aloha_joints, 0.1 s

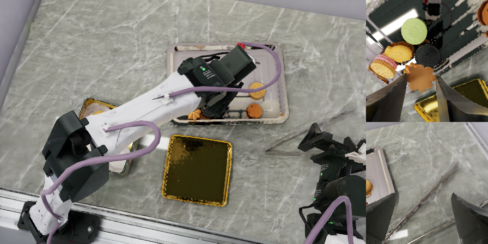R joints 2 76 11 55 14 8, 340 -322 118, 97 -18 -18, -20 -98 -9, 83. L joints -42 131 113 -51 -8 -12, 383 -18 80, 35 -14 -93, -48 -88 -4, 44. Camera 146 4 767, 23 5 -97, 20 -98 -1
[-0.737, 2.283, 1.969, -0.895, -0.134, -0.204, 0.53, 0.035, 1.327, 0.187, 0.955, 0.245, 0.132, 1.00]

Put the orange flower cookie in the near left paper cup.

[-0.706, 2.105, 1.819, -0.879, -0.085, -0.132, 0.34, 0.035, 1.327, 0.187, 0.955, 0.245, 0.132, 1.00]
